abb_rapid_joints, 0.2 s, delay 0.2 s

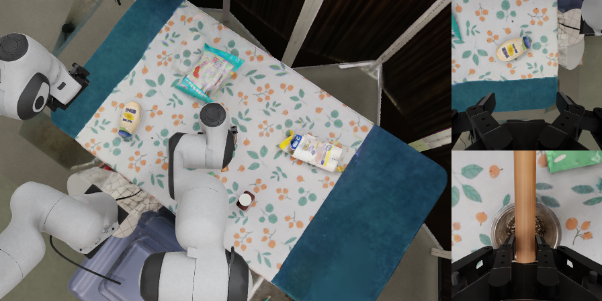R joints 37 22 -2 -122 -2 144 122, 474 83 101, 2 -2 -100, -76 64 -3, 25. L joints 14 -40 21 -151 14 112 70, 275 462 318, 0 0 -100, -100 0 0, 85. Camera 309 -86 1367, 11 9 -99, 64 -77 0
T_ROB_R: MoveAbsJ [37.1,22.3,-1.8,-121.6,-1.6,144.1,122.0], vmax, fine, tool0;
T_ROB_R: g_MoveTo 24.8;
T_ROB_L: MoveAbsJ [13.6,-39.8,21.0,-150.9,14.2,112.4,70.1], vmax, fine, tool0;
T_ROB_L: g_MoveTo 84.9;

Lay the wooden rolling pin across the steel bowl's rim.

T_ROB_R: MoveAbsJ [35.6,26.6,-0.6,-119.1,0.2,145.5,119.1], vmax, fine, tool0;
T_ROB_R: g_MoveTo 0.0;
